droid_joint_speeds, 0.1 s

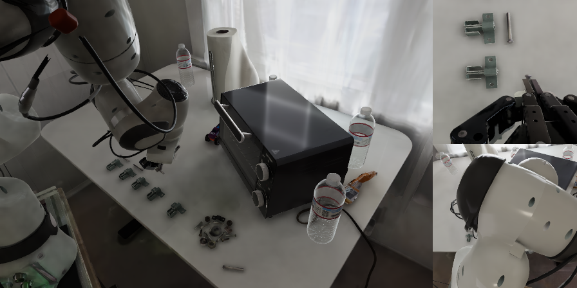R joints -63 29 63 -160 -8 166 83, 331 146 47, -13 42 -90, 97 25 -3, 5. Camera 190 -541 647, 35 70 -62, 86 -51 -9

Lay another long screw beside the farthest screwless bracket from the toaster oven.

[0.26, 0.07, -0.21, 0.01, -0.04, 0.11, -0.02, 1.00]
